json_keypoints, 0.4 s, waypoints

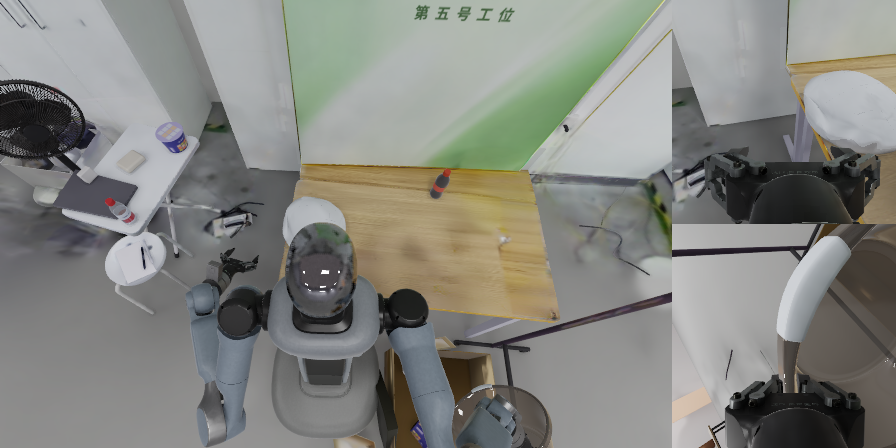R -351 -688 116, -40 -70 -59, 58 30 -75, 17. L 305 328 143, 79 -23 -57, -26 -96 2, 103. Camera -176 -24 1310, 47 0 -88, 3 -100 2
{"right": {"points": [-303.1, -603.6, 187.0, -362.0, -693.2, 130.0, -340.3, -681.9, 102.0]}, "left": {"points": [209.5, 355.1, 211.1, 288.4, 268.4, 144.4, 320.9, 387.2, 142.2]}}

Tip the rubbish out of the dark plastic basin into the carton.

{"right": {"points": [-256.3, -644.1, 263.3, -268.9, -721.1, 171.6, -254.8, -710.2, 162.7]}}
